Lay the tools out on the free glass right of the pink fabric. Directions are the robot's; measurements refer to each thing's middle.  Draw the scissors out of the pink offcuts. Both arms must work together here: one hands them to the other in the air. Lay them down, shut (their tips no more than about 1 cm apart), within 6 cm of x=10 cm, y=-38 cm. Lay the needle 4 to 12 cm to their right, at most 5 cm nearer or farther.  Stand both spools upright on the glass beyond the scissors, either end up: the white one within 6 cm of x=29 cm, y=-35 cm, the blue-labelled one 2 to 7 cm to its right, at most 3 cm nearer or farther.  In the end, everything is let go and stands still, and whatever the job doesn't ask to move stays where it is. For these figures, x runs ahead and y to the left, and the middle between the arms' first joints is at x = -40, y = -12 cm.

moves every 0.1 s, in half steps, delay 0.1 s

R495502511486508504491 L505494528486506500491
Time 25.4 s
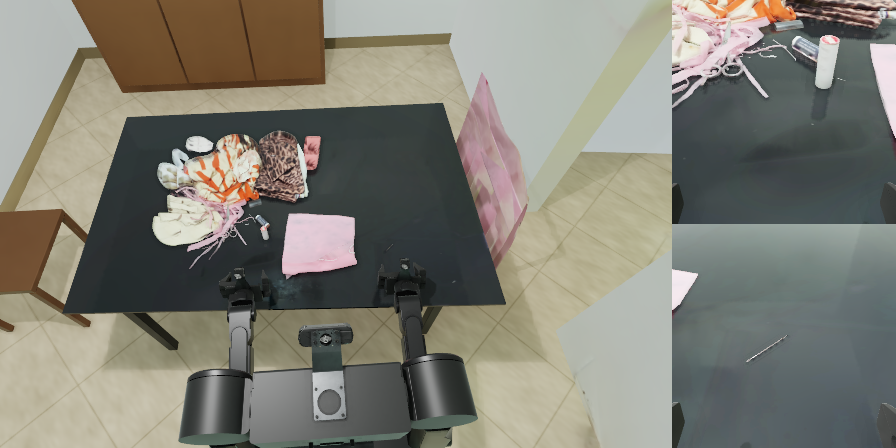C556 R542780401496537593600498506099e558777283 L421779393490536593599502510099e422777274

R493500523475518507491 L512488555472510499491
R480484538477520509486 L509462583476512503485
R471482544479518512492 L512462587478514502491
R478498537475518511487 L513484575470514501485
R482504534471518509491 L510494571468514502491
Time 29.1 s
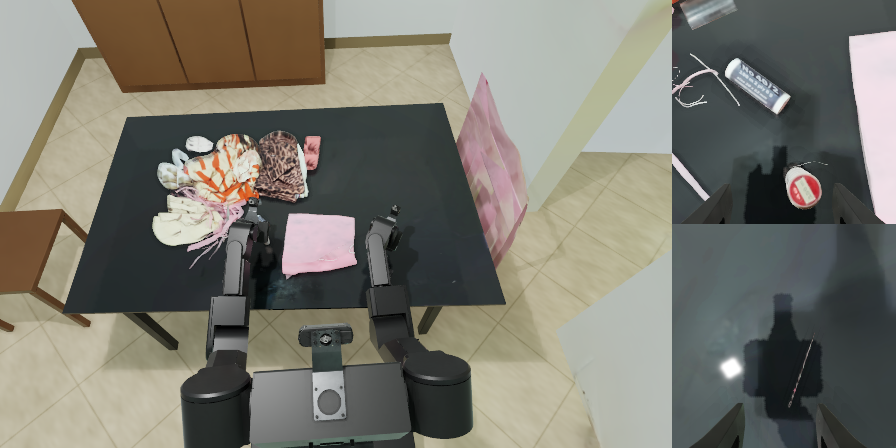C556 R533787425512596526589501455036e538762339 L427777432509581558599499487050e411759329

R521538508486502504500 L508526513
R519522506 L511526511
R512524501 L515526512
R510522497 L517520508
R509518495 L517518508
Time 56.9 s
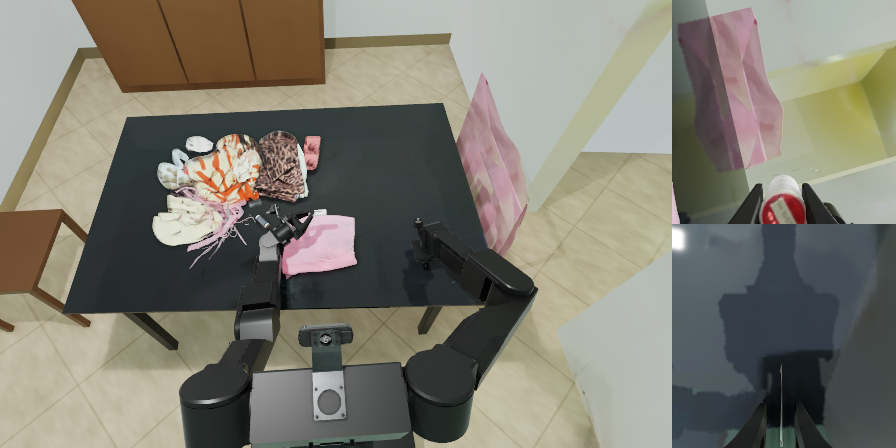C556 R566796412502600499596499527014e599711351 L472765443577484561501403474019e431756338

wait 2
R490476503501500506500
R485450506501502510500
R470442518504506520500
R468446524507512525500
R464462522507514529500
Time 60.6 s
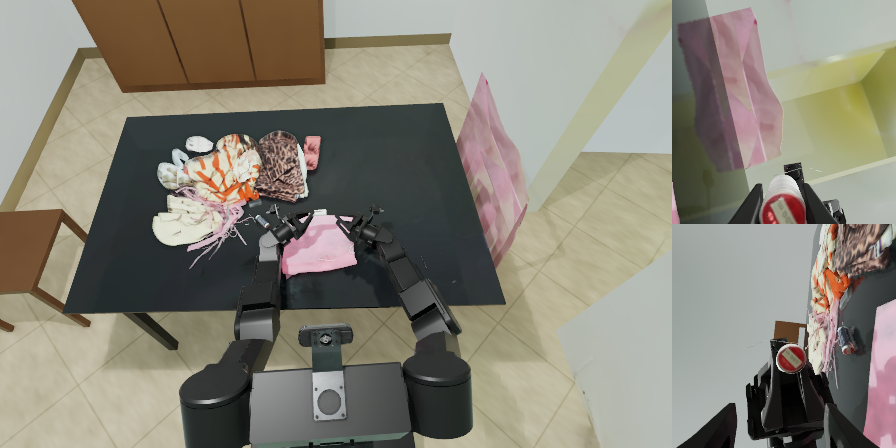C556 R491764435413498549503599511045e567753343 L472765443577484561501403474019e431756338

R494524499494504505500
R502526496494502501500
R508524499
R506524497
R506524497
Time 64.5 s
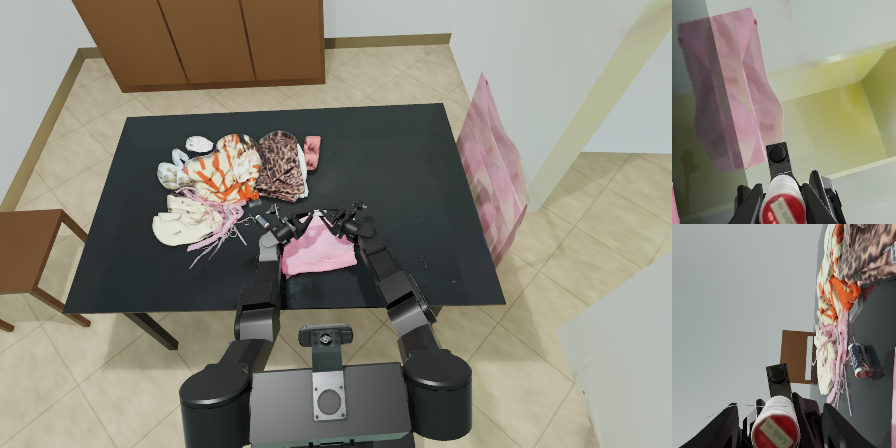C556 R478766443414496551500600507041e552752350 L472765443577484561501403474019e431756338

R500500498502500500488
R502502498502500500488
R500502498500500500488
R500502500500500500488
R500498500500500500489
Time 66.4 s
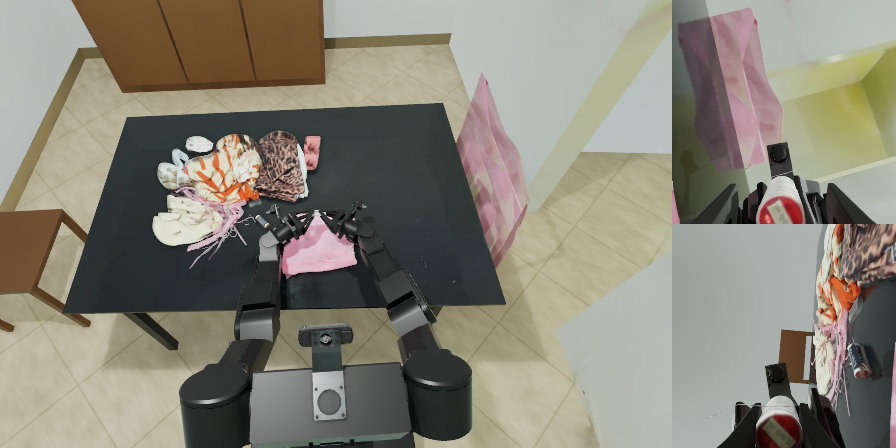C556 R477766443414497551501600508019e553752350 L472766443577486562502403476044e431757338

R554498480503500492500 L455502473503492512500
R556506496504502479500 L464506482498490518500
R539504504503502470500 L475502493493488525500
R537494506506500465500 L475492493495486531500
R550490514506500463500 L469496495496482533500
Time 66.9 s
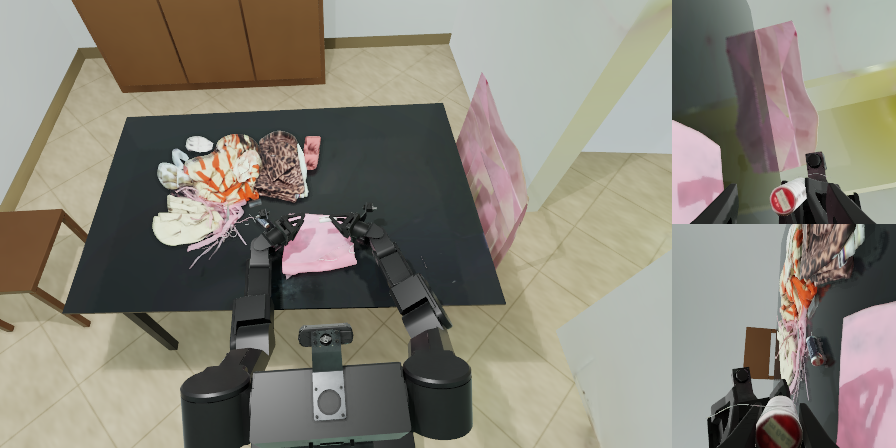C556 R488770440416514552520598506019e562752347 L463769440572503569520403484044e427763329

R551486520506500463500 L473494497496482533500
R544484519508500463500 L481496496494484533500e480506484
R542490515506500461500e526472513 L481496496494484533500e479502488
R542494515504500461500e522472514 L477500495492486535500
R540488516504500465500 L479500496491484531500
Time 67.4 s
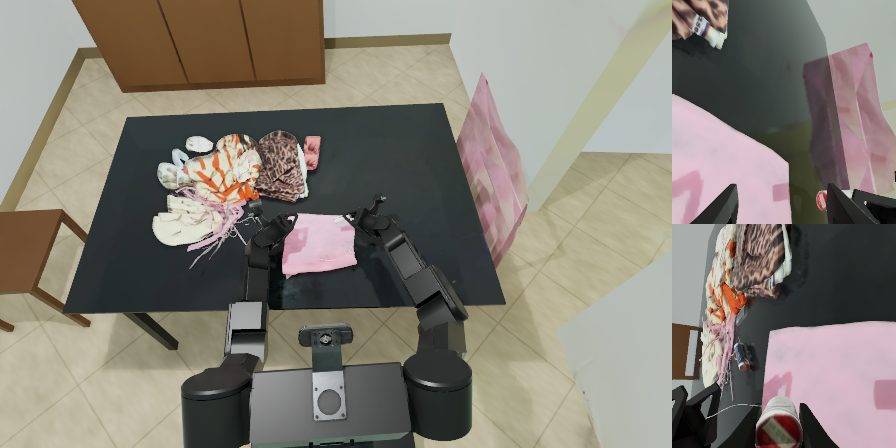C556 R499773444426542553553584507019e571744350 L455772441554530578549413500044e424764326

R542488517506500463500 L484500498491484531500
R546490519504500463500 L484500498491484531500
R544496515502500462500 L482498500494484533500
R544496517504500461500 L484494502493486531500
R544494517504500463500 L484496502491486531500
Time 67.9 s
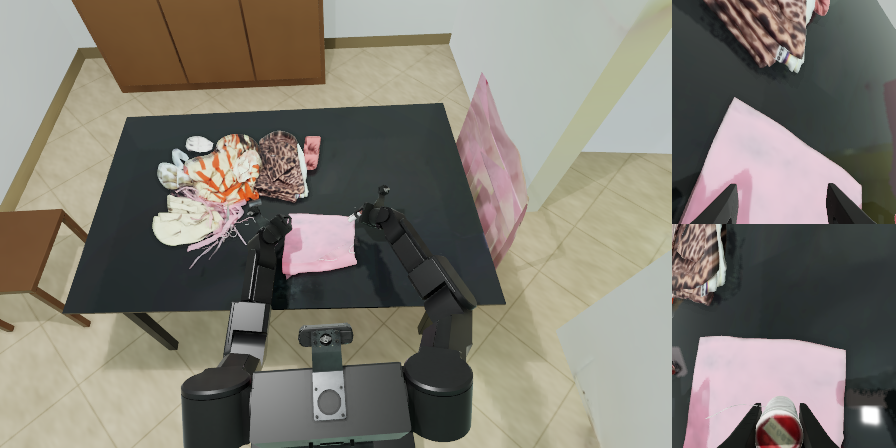C556 R510775448445564554579561507019e574737355 L448776440528552581571432520044e423763327

R546496517502500464500 L483488508493484531505
R546498517502500462500 L487480512493486531505
R550502518502502462500 L489484511491486531500
R552504516502502462500e496478515 L489494511491486531500
R558510518499504460500e494480515 L489502511489484531500
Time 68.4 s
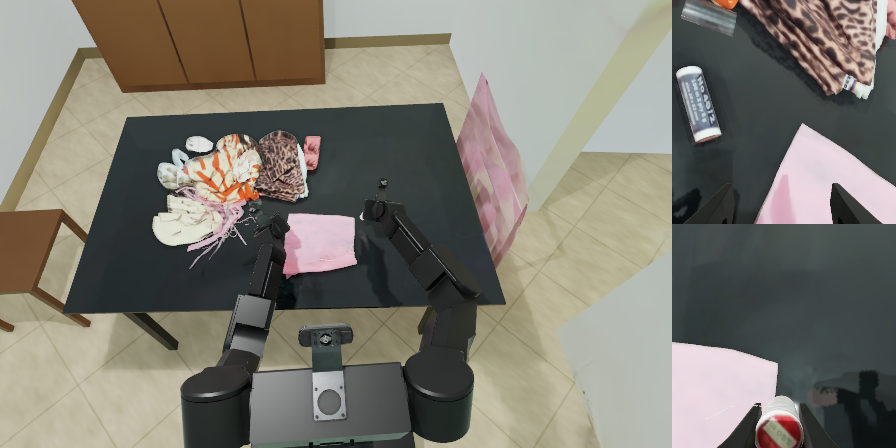C556 R519775451469577556595531510019e574729360 L439776440497563577583458538048e423760332

R554510516498506464500 L495512507485484532500
R545514521500504466500 L497512506485486530500
R541518524501502474500 L495510509487486530500
R530520515498504486500 L501506508492492517500
R511524509497502494500 L505508507492494515500e509476527
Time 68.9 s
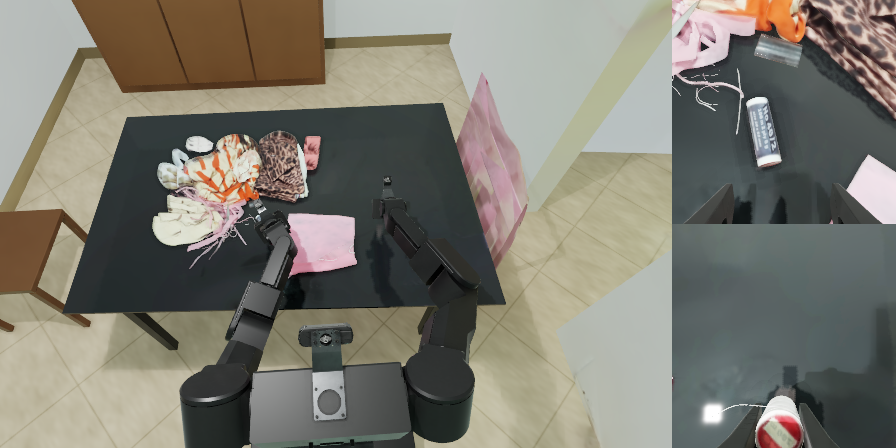C556 R533779455494582557600502506019e573724362 L433778441467566568583486554048e426754340

R499522510 L500506504492492517500e509474529
R501524510500500498500 L499502508492494519500
R505522509 L497498508494494515500
R502514504 L509502505497498506500
R498514500 L513498505
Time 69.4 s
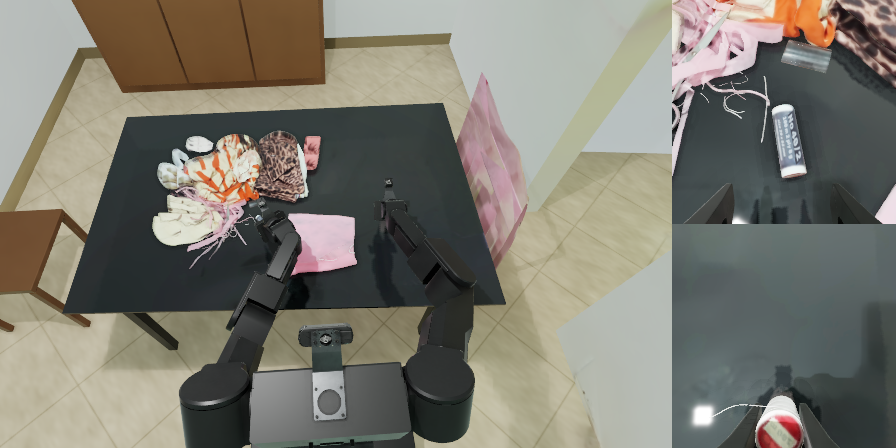C556 R535784457496582557600500506019e571725363 L430779441455565562580499560048e427750344

R494516501 L514498502
R494520501 L512498503
R494520501 L512498503
R496518500 L512498503
R496514498 L510498503
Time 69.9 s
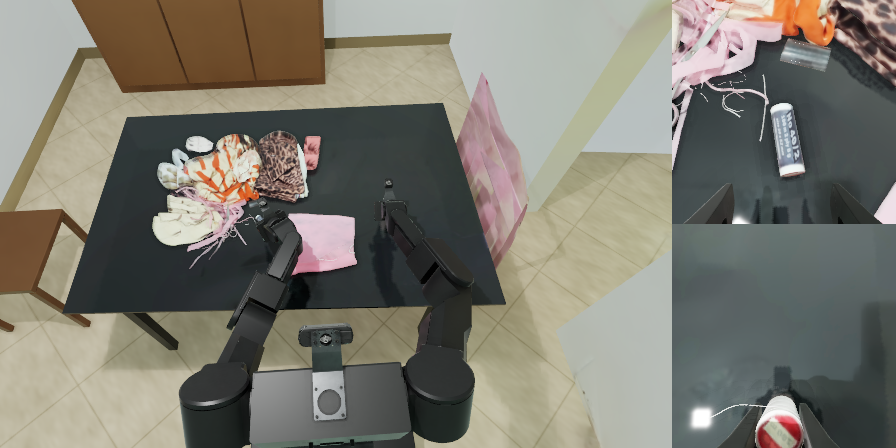C556 R535786458496582558600500506019e570725364 L431779441455565561580499560048e427750345

R496512496 L506498503e499490508
R494510497 L502498502e497490508
R492510497 L496496504
R492510497 L492498501
R492508497 L492500499
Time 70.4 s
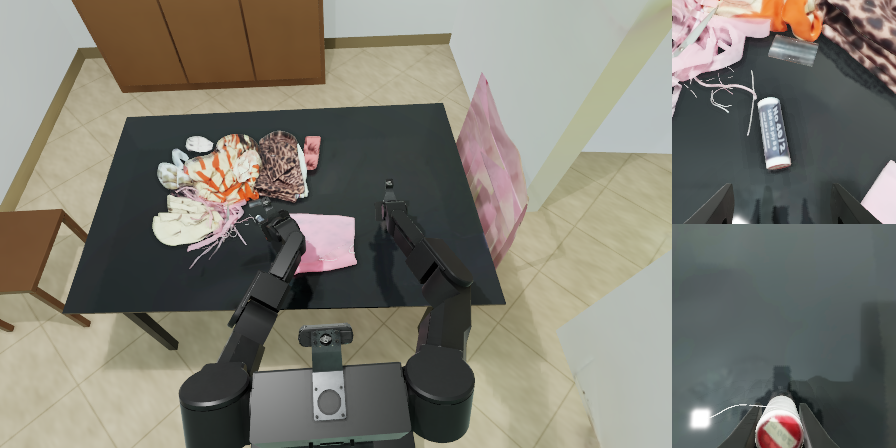C556 R536786458497582557600500506019e569725364 L433779442456565562581499559048e428749345

R494506497 L492500501
R500506496 L492500501
R500506496 L494500499
R500504498
hold
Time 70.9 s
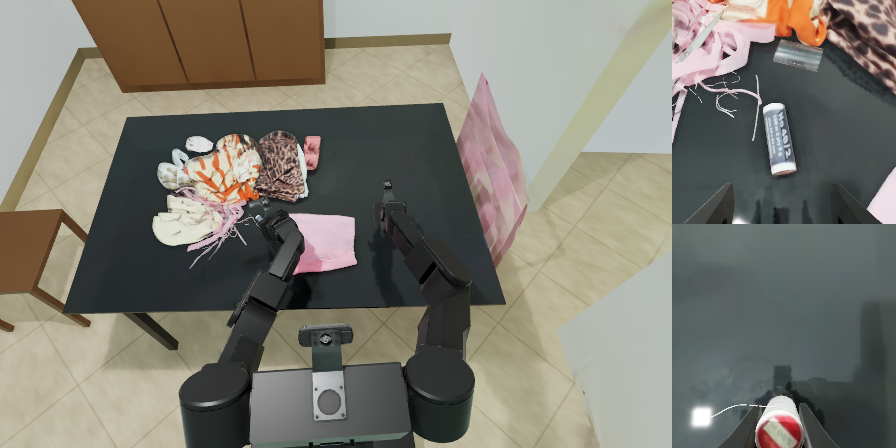C556 R535787458496582557600500506019e569725364 L432779442455564562580500559048e427749346

hold
hold
hold
R500502500500500498519 L495524509
R500502500500500498519 L486548518
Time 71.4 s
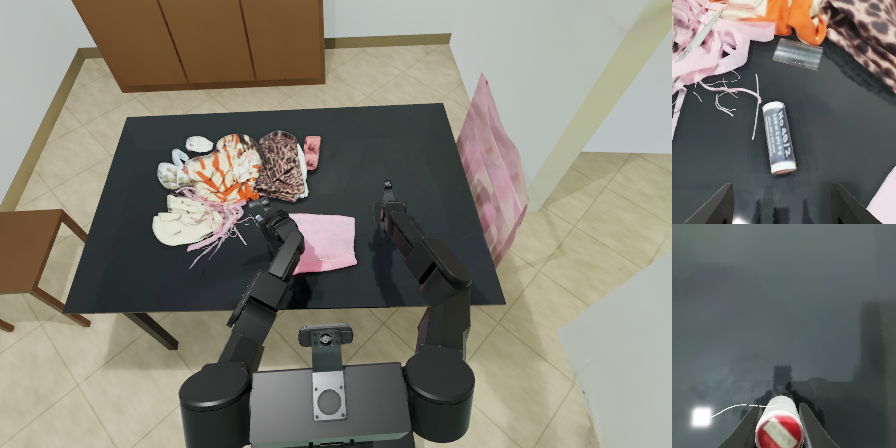C556 R535787458496582557600500506021e568725364 L432779442455564563581499559048e428748346

R498500500500500500513 L480566516494496499500
R500496502 L488566515494496497500
R503476490 L500548516
R504462479 L501534510
R491452477504496502500 L501526506
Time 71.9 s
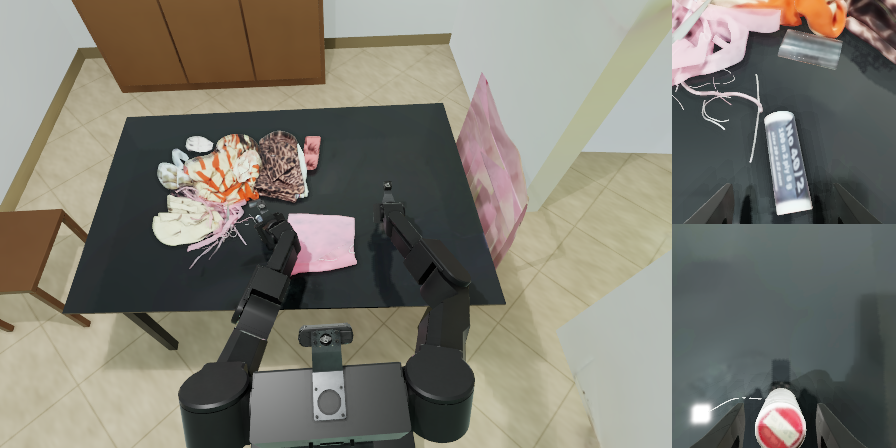C556 R534787456497583555600500505036e569726364 L426790447454563562580500560048e430746348

R509464489 L504516504
R511472491 L508512503
R509474489 L513510505
R509472489 L513510505
R513474492 L511508505
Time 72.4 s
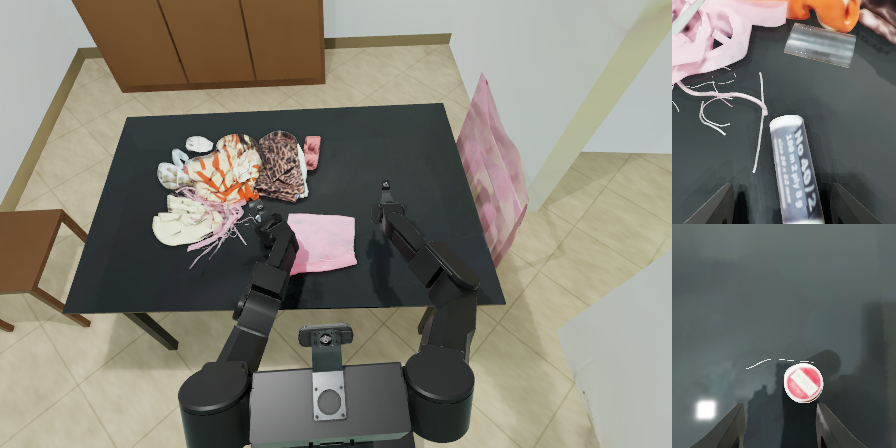C556 R532781452496583556600500506036e573726362 L424793448453564561580500560048e431745350

R511476491 L511508505
R511478491 L511508505
R511478491 L512508503
R511480493 L514508502
R512484497 L514506502e503488510
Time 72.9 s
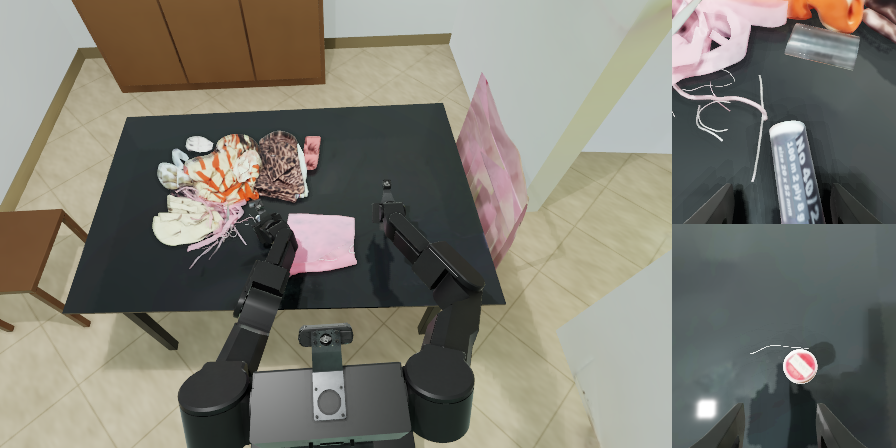C556 R533778450496583556600501507036e576725361 L424795449453564561580501560048e431743351

R512488499 L516504500e503490508
R514490500 L510502501
R512490501 L508506497
R514492500 L508506497
R514492500 L504506498
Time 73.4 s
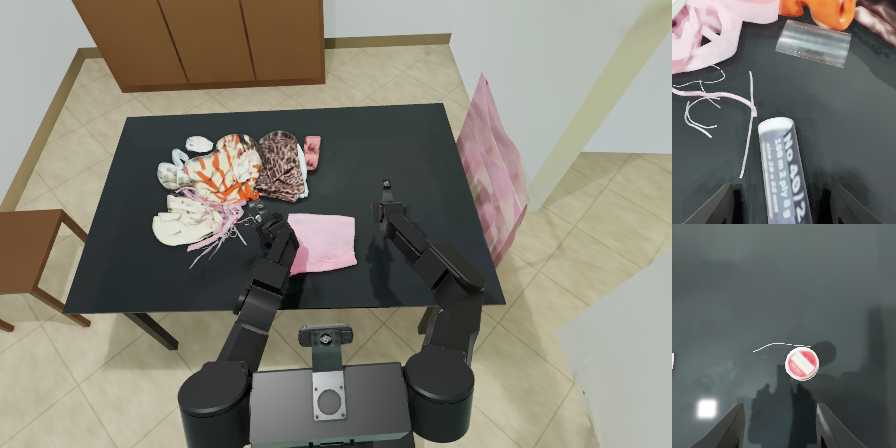C556 R532777450496583556600500507036e577725360 L425794450454564561580499560048e431742352

R510494501 L504506498
R504496500 L504504498
L506502499
L506500499
L504500500
